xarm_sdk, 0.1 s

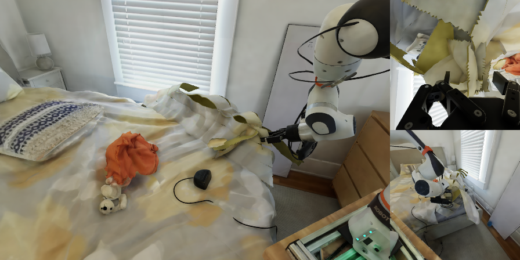R 506 4 156, 75 34 -57, -36 93 9, 78. Camera -68 646 712, 75 -35 -56, -40 -91 4
arm.set_servo_cartesian([506.4, 3.7, 155.6, 171.1, 54.7, -166.3])
arm.set_gripper_position(751)

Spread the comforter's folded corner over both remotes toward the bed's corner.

arm.set_servo_cartesian([511.5, 1.6, 141.5, 169.5, 54.5, -168.8])
arm.set_gripper_position(755)
